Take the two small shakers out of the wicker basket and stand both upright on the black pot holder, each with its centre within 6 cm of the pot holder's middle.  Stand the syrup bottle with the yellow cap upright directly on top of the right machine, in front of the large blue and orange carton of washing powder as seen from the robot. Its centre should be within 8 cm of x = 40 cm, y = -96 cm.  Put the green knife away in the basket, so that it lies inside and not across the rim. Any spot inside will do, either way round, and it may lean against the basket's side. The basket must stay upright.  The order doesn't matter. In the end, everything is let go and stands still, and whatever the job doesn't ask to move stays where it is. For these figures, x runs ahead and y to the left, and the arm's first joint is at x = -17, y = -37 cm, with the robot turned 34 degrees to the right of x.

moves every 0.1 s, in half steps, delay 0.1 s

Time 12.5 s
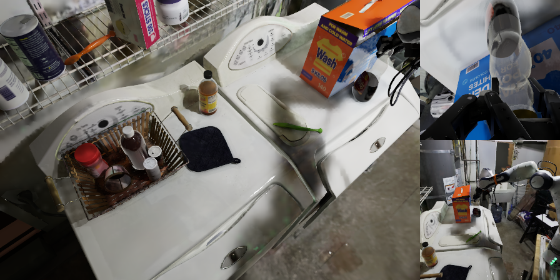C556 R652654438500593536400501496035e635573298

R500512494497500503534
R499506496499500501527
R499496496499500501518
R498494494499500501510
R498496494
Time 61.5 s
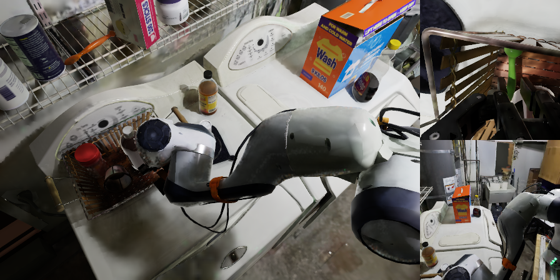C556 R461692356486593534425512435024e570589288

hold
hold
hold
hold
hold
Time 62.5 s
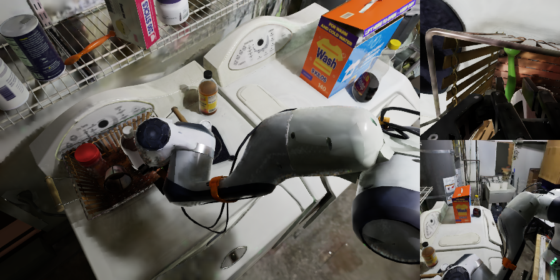C556 R462691356486593533425512435024e571587288

R510396491
R515382484
R521380481
R530378473501500499519
R537378467501500499519
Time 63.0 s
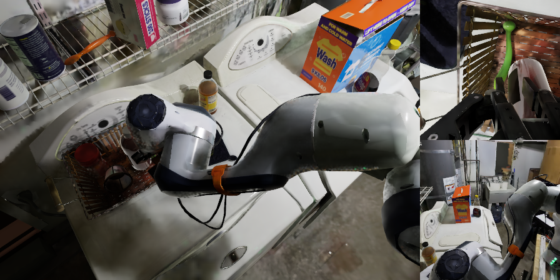C556 R462669354486593533425512435026e576577283

R547378456501500499540
R554376449501500499533
R555392451501500499540
R552406456501500499531
R540444473501500499523
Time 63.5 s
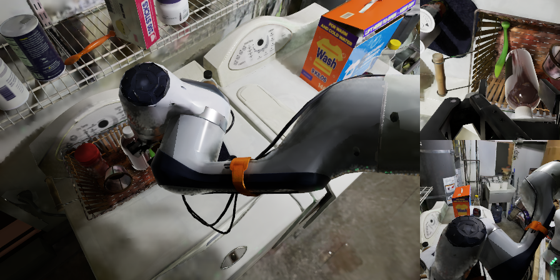C556 R468646345486593533426512434068e584566276

R526476487503500500515
R516498500501502501507
R508508503
R502508506
R498502507
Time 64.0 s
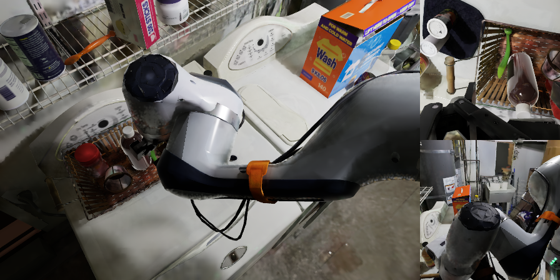C556 R473643343488593533426514435083e588561272

R494498505
R494498502
R496498501
hold
hold
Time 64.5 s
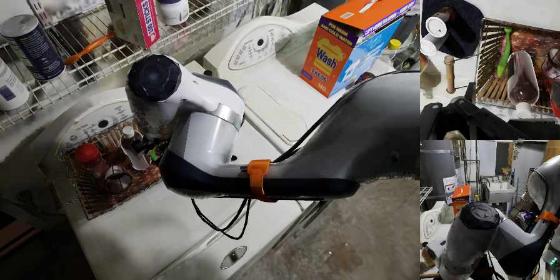C556 R472643344486593534426513434083e588561272

hold
hold
hold
hold
hold
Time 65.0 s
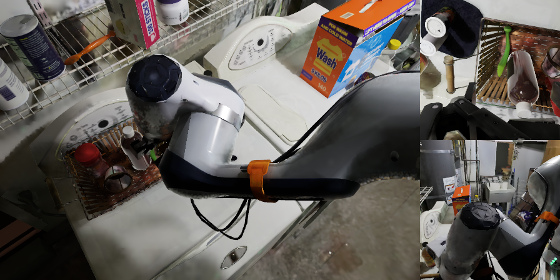C556 R472642344486593534425512435083e588561272

hold
hold
hold
hold
hold
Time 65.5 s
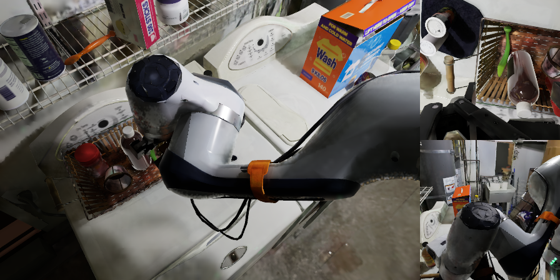C556 R472642344486593534425512435083e588561272

hold
hold
hold
hold
hold
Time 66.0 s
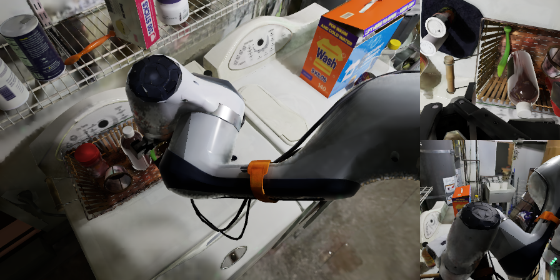C556 R472642344486593534425512435083e588561272

done
